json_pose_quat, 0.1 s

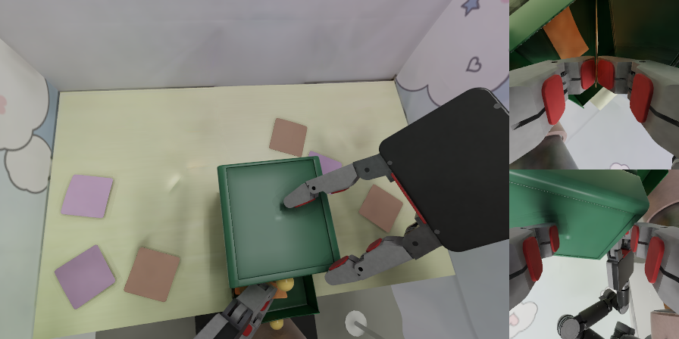R 274 -36 246, -26 61 -75, -94 -33 6, 106. L 174 21 80, 36 -66 -66, 72 -26 64, 9. Camera 285 102 629, 26 -14 -95, -11 -99 12
{"right": {"position": [0.274, -0.036, 0.246], "rotation": [0.183, -0.758, 0.548, 0.305], "gripper": 0.106}, "left": {"position": [0.174, 0.021, 0.080], "rotation": [0.409, 0.795, 0.448, -0.007], "gripper": 0.009}}

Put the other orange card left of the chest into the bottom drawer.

{"right": {"rotation": [0.183, -0.758, 0.547, 0.304]}, "left": {"position": [0.175, 0.021, 0.078], "rotation": [0.411, 0.796, 0.445, -0.003]}}
